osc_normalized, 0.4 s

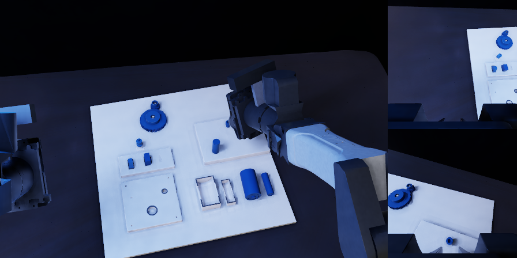R 530 -173 66, 77 33 -55, 39 -92 -1, 24. L 346 210 190, 63 1 -78, 2 -100 0, 23. Camera -3 3 823, 57 -9 -82, -15 -99 0

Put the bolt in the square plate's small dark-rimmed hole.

[-0.003, 0.004, -0.004, 0.001, 0.007, 0.001, 0.36, 0.000, 0.000, 0.000, 0.000, 0.000, 0.000, 0.39]
